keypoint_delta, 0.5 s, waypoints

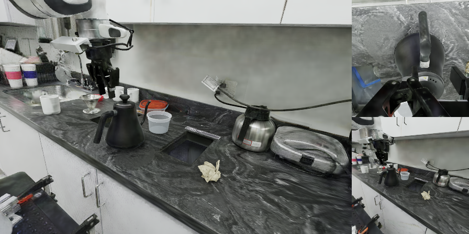R -220 158 576, 7 99 11, -81 -1 59, 49. Camera 369, 3 36 93, 100 -8 0

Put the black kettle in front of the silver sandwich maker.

R514589510507499499500500505
